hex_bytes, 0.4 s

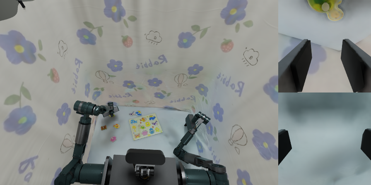R 448 1174 474, -6 100 -4, -4 -4 -100, 80. L -297 1158 663, -26 82 51, -89 1 -46, 34. Camera 1251, 0 79 62, 100 0 0

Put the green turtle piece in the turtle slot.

80080080080080080000585380786D800800800952
